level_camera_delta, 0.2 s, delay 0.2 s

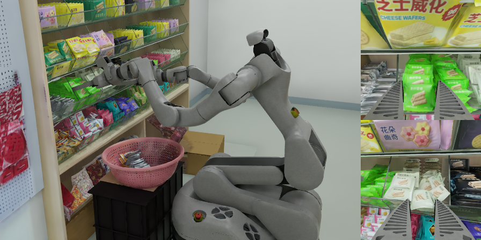R -320 574 2172, -96 17 21, 22 0 98, 61. L -480 533 1931, -86 36 36, 38 0 92, 82. Base. Camera 858, 0 34 94, 100 0 0

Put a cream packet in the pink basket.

R500501500501500500490 L499500499500500500491
